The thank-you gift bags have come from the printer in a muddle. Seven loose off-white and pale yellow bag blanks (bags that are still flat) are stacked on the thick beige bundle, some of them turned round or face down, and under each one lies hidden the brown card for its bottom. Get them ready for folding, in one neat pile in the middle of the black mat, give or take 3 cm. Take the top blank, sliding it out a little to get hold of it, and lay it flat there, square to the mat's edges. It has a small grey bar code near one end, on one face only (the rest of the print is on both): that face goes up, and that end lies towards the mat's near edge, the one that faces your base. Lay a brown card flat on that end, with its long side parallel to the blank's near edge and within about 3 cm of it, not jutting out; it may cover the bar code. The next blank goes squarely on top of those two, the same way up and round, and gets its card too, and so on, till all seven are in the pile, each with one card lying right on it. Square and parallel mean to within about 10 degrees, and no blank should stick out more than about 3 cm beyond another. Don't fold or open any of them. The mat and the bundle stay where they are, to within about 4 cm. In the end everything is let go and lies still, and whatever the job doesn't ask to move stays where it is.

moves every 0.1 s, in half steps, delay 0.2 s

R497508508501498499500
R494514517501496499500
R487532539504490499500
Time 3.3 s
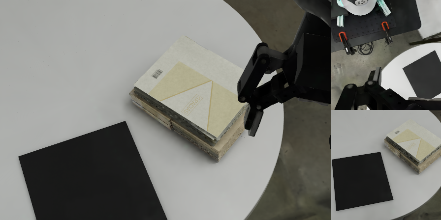C557 R533635321482594473402484510088e561566221

R479550557506484497500
R470572582509478495491
R464588599510474493491
R460604619512468492488
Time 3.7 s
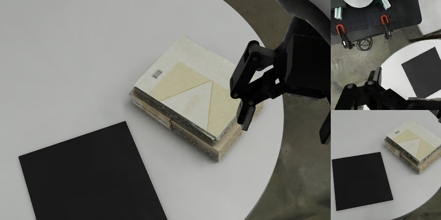C557 R531639327483595475402484506086e561564225

R458614631512464489495
R455622643512460489490
R450626655512458489494
R445628668515458489487
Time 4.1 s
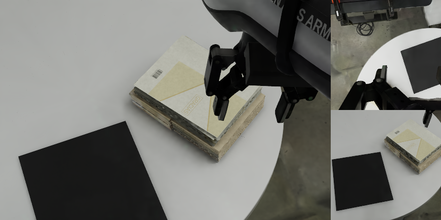C557 R524654343488598482401487492073e558559241

R444632675515458489494
R441634677515458489488
R439634676515456489494
R441630672514458492488
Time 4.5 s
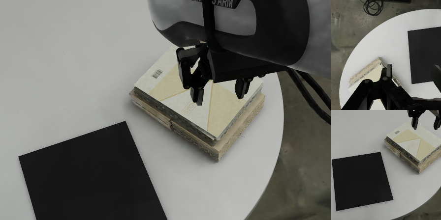C557 R517674364496599490404493472060e551558266

R441626669514460492494
R446614656514464492490
R449606648513466493500
R454590630512470495494
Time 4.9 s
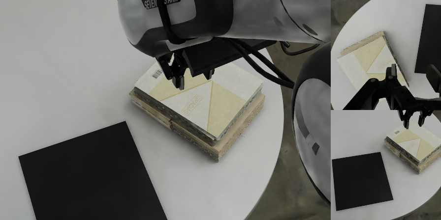C557 R509693387502600498412500453048e543566291

R460576616510474493500
R471554592509480495500
R477538573507484496500
R488518552506488497500
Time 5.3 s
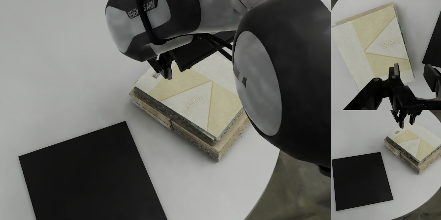C557 R503707402504600503419505442041e538576307

R493506537504492496500
R498498527503494497500
R499494520503494497500
R501494518503496497500
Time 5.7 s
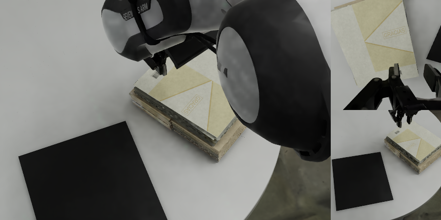C557 R501711408504600505421506439041e536581312

R501496516
R501498513
R501500507
R501502504
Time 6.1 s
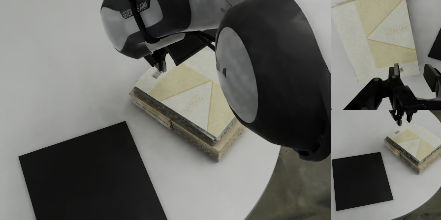C557 R501710409504600506422507438041e536582313

hold
hold
hold
hold
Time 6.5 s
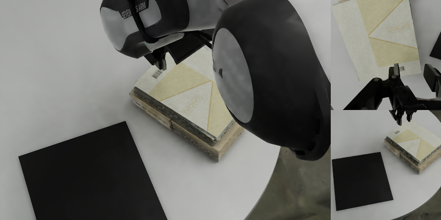C557 R501711411505600507422508438041e535582313

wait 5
R524552497487478509533
R547606495475456517533
R551640499472456523540
R544652506475464523533
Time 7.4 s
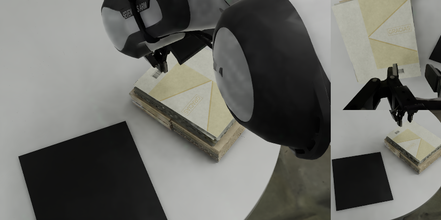C557 R502713409505600504427506432049e536584315

R515624511485478519524
R488590511492490515514
R470554512498496513505
R466534513502500511500
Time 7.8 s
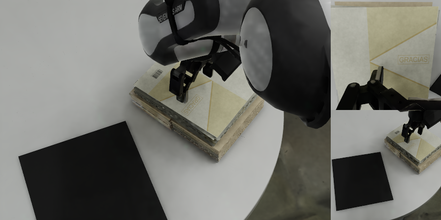C557 R513734408500600492440493420086e542594325

R473522512502502511500
R480522511502502509500
R483518511502504509500
R484518509502504509500
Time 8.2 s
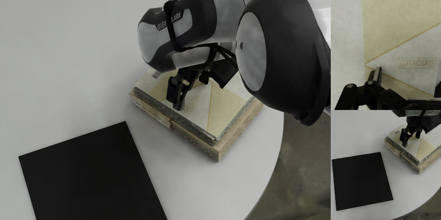C557 R511740408498600490442491419088e542600328

R484512509502504509500
R484508509504504507500
R484506509505504509500
R484506509504504507500
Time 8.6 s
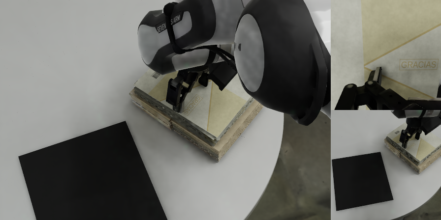C557 R511742409498599490442491419088e542601329

R484506506502504509500
R484506506502504509500
R486506505502502509500
R490506504503500506500
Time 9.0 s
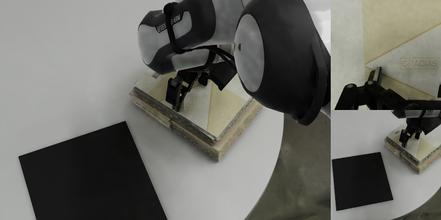C557 R510742409497600491442491419088e542601329

R493504501
R496504498
R497504497
R497504497
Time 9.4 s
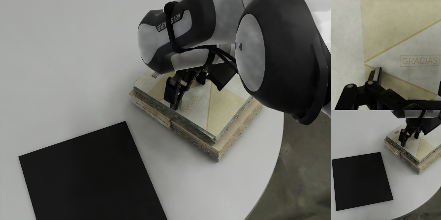C557 R509742410495600492441491420088e542601329

R497504497
R497504497
R497504497
R499504496
R499504496
R499504496
R499504496
R499508496
R499512496
R499510496
R499510496
R499510496
R499510496
R499510496
R499510496
R499510496
R499510496
R499510496
R499510496
R499510496
R499510496
R499510496
R499502496
R499496496
R501482499
R501468501
R530462541
R558456580
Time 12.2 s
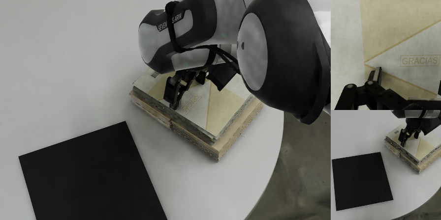C557 R509742410494600492442490419088e543602329

R582458609
R593468621
R573498593494504497500
R546524561494502497500
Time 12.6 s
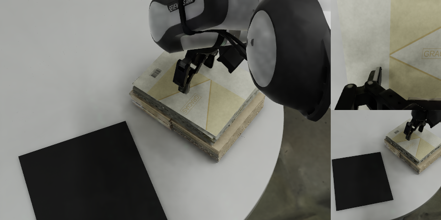C557 R515737420493600494442491419088e546604331

R519534532496502496500
R506532516496500496500
R504512510497500494500
R505494512497500494500
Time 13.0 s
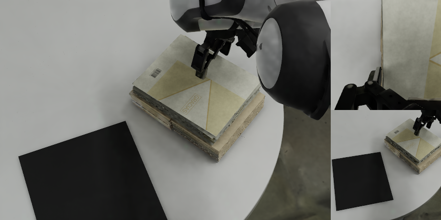C557 R522741429492599493441490420088e549612334

R507482510499500493500
R508482509497500494500
R508484506497500494500
R510482505497500494500
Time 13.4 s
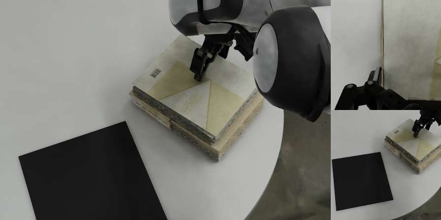C557 R521744430492599493441489420088e549615335

R510484502497500494500
R510488502497500494500
R507492499
R506496497
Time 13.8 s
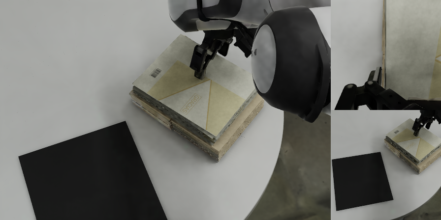C557 R522742430492599492442489420088e548615335

R504498496
R503498497
R503498497
R502498496
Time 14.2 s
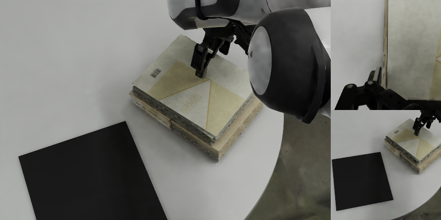C557 R522742430494599492442490419088e548615335

hold
hold
hold
hold
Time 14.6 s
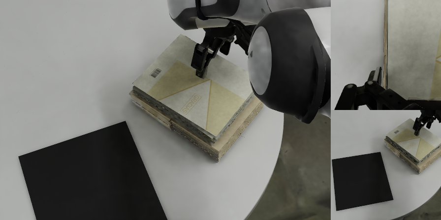C557 R522742430494599492441490420088e548615335

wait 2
R500496494
R498496491
R496496490
R493498490
R493500490
R490500490
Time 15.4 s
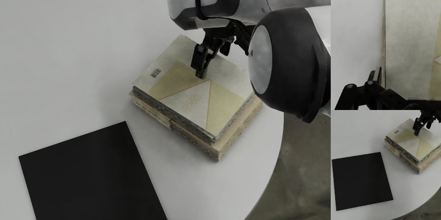C557 R522742430494599491441489420088e547614335

R492500491
R490500493
R490500493
R489502494
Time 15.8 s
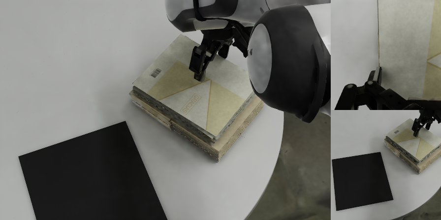C557 R521741428494599490441489420088e547613335

R489502494
R488502492
R488502492
R486500491
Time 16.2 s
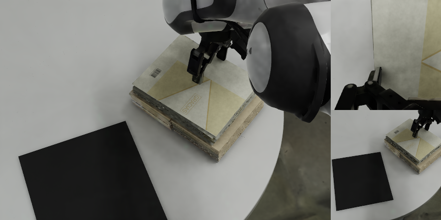C557 R520741426495599490441489420088e547612334

R486500491
R486500491
R486500491
R485500492
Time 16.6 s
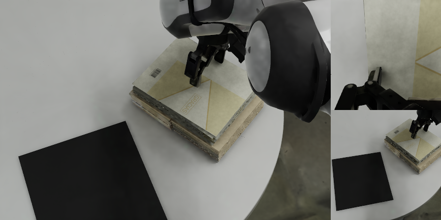C557 R519741424495599490441489420088e546610334

R485498492
R485498492
R485496492
R486496494
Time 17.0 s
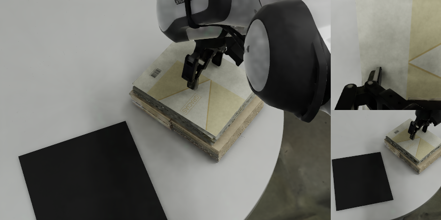C557 R518741422495599490441489420088e546609333

R486490494
R485484492
R479468486
R472454482
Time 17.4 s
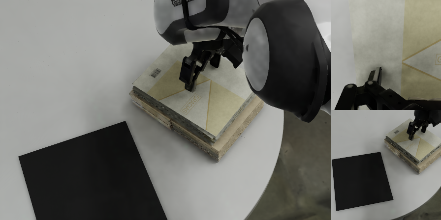C557 R517740420495599490441489420088e545607332

R441442481525500488491
R413436482543500476491
R383442477567500463481
R378454468572502460487
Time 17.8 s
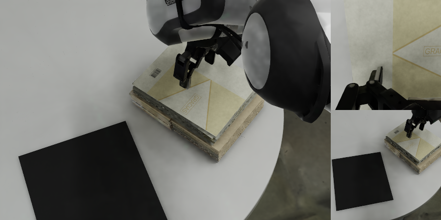C557 R512734419498600495440495420082e541602328

R399466468562502470490
R415482464556506475486
R447488478545506483486
R447496478549508479490
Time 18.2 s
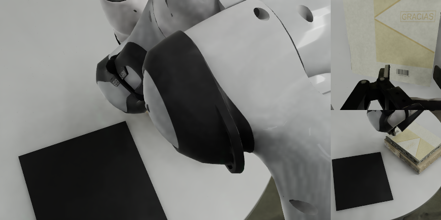C557 R494728415519594528443533425064e520594316

R451502488543506485500
R451510474550506478491
R455514460555506471491
R491534435553498460485
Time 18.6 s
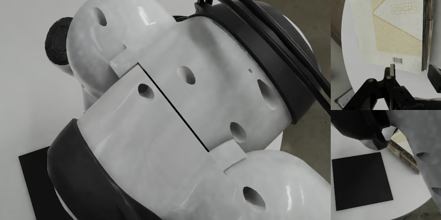C557 R488724410531583547443555439052e501595300

R525552415544492451494
R549560417532488449492
R559558432522486453500
R542538469514488468500
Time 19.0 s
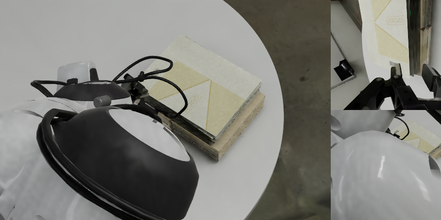C557 R487728397545563563454577455036e483606280

R523520498508492482500
R505508514503494492500
R497502517500494494500
R492504515499494496500
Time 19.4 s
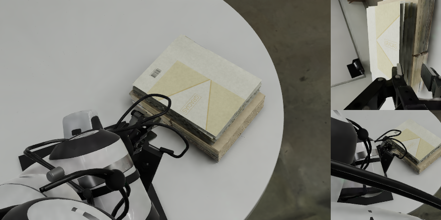C557 R494734389552551568468586460033e476616268

R490510510499494496500
R490512507
R490512507
R493512504
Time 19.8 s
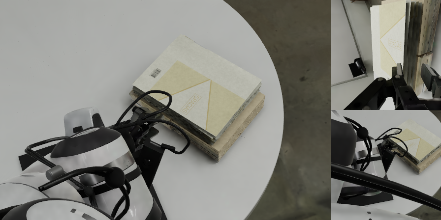C557 R494732390552550569470587460033e476617268

R496512504
R499510501
R500506500
hold
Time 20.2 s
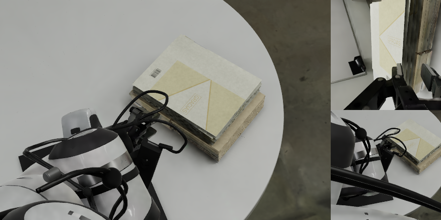C557 R493734391551549570471587460033e476618268

hold
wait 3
R515480540481498512510
R532460582464494525510
R552458610445496537520
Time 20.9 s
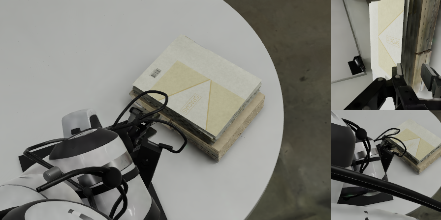C557 R493734391551550570471587459035e477617271

R553452601452498536513
R548462587449500539510
R526464563458498537500
R517488542455500536512
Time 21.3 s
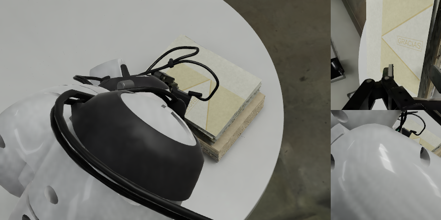C557 R502732406543570557462572441056e488606291

R513490532458500534512
R524506529453502532509
R523508525456502529500
R536522533448504535513
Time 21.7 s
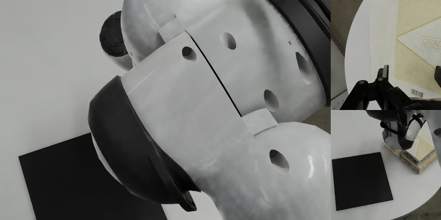C557 R508728417528587540452549428069e514594312

R526526522455504531513
R537540537443504542510
R534560540443504542507
R528580545446504542506
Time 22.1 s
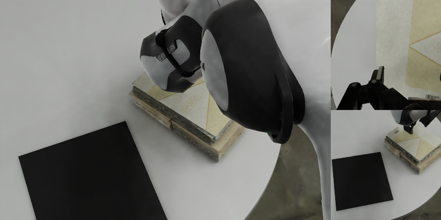C557 R517727423514597519444524420081e536594323

R508592539462502530500
R484600523477500519500
R460592507485500511500
R448576494490500507500
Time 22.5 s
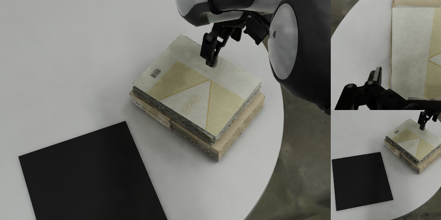C557 R528731430498600497441497419088e551604331

R454552488491500505500
R462536486493500504500
R469528485493500504500
R472526482491500502500
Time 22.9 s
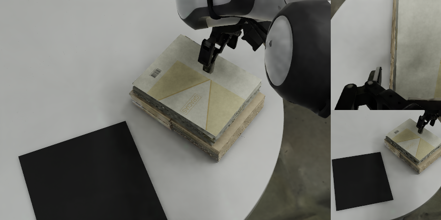C557 R526739432496600495441493419088e551613335

R471526480491500502500
R473528479491500502500
R477526484
R485520489
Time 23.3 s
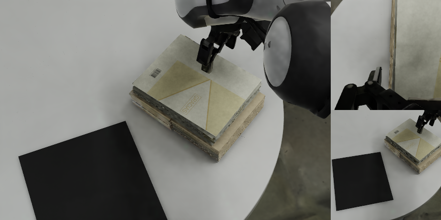C557 R525739432495600494441492420088e551614335

R497510497
R504502502
R508496503
R507494502
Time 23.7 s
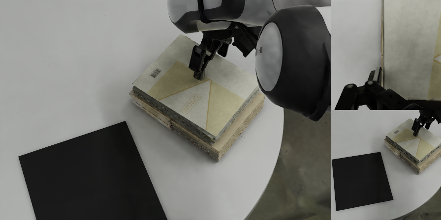C557 R521743430494599491442489420088e549616336

R503496500
hold
R499498496
R499498496
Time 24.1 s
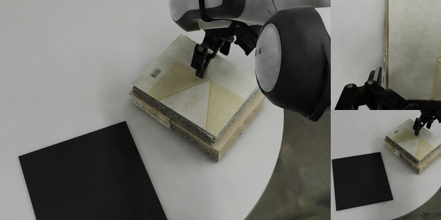C557 R522742431494599492441490420088e549616336

R500498497
R502498496
R502498496
R502498496
R500498494
R498498491
R495498488
R493496487
R492496486
R491494484
R492494483
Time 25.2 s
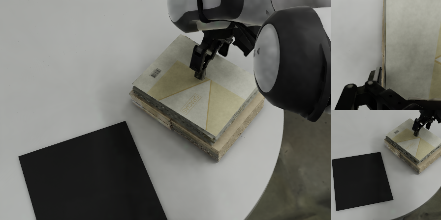C557 R522743430494599491442489419088e549616336

R492494483
R491496484
R489496485
R489496485
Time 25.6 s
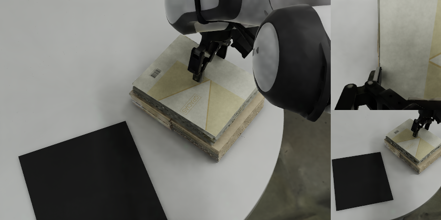C557 R521742428495599490442489419088e549615335

R488496484
R487494482
R485494481504504499500
R484494480503504500500
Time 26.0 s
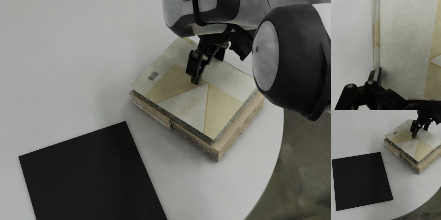C557 R520743426495599490443489419088e548613335

R484492480
R485492481504504502500
R487492482506504500500
R488494484504504502500
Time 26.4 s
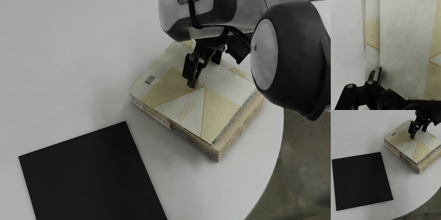C557 R518742424495599490443489419088e548611334

R489494485
R492494491
R492494494503504500500
R493496495503504500500
